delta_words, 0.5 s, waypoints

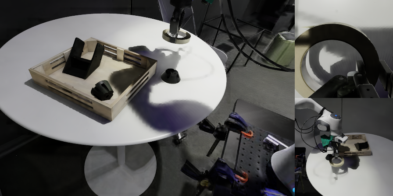R 129 282 637, 1 100 -3, -33 -3 -94, 20. Camera 382, 7 69 72, 100 -10 0

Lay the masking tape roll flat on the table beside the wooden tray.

R right 57 down 56 away 47 tipaway 2 ccw 1 close 20
